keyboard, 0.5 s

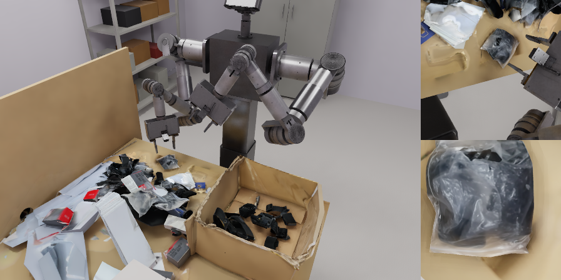R -218 855 1177, 6 99 -13, -91 0 -41, 79. L -44 585 969, -45 86 23, -76 -50 40, 68. Camera 957, 0 56 83, 100 0 0

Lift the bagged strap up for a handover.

R> a8 f14 w1 i4 q1 l4 L> x1
